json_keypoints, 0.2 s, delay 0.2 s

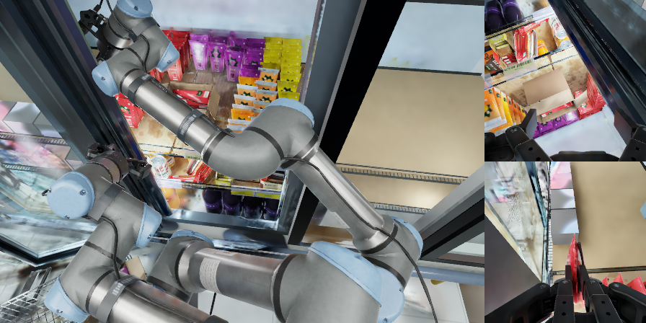R 703 446 321, 17 66 -73, 97 -25 0, 11. L 394 320 275, 76 -1 -65, 31 88 35, 87. Camera -102 40 928, 56 -3 -83, -8 -100 -2
{"right": {"points": [682.1, 366.7, 408.6, 688.0, 449.7, 320.8, 718.0, 441.8, 320.8]}, "left": {"points": [302.8, 321.1, 353.0, 411.1, 366.9, 294.3, 377.3, 272.4, 256.3]}}

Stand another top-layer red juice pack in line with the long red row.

{"right": {"points": [687.8, 370.1, 366.0, 699.0, 451.7, 278.1, 718.4, 446.6, 278.1]}, "left": {"points": [302.9, 321.2, 353.1, 411.2, 367.1, 294.2, 377.2, 272.3, 256.2]}}
